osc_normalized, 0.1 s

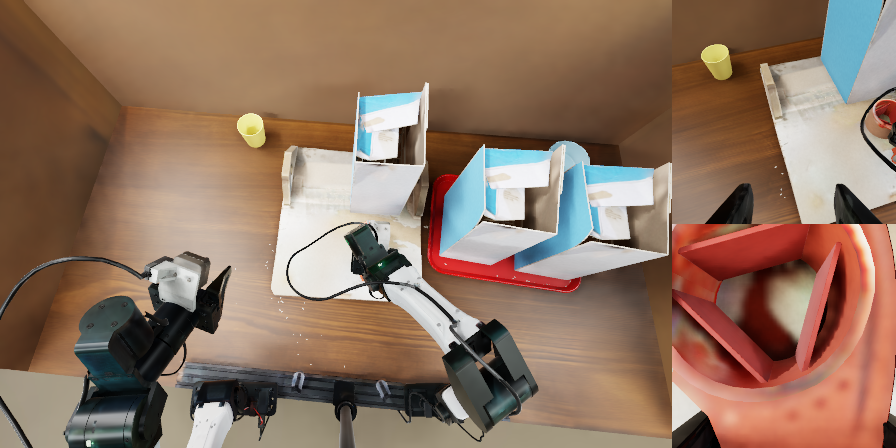R 338 -83 61, 37 -4 -93, -9 -100 0, 62. L 245 213 371, 82 -28 -50, -33 -94 -1, 40. Camera 140 9 924, 32 0 -95, 0 -100 0

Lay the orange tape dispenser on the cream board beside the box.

[0.002, 0.003, 0.000, 0.004, -0.002, 0.001, 0.55, 0.000, 0.000, 0.000, 0.000, 0.000, 0.000, 0.15]
